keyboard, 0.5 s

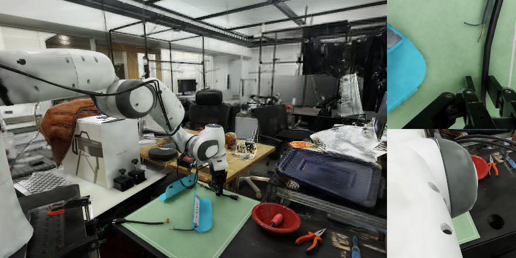R 115 532 904, 9 99 12, 61 -15 78, 24. Camera 552, 0 23 97, 100 2 0

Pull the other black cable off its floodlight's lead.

-
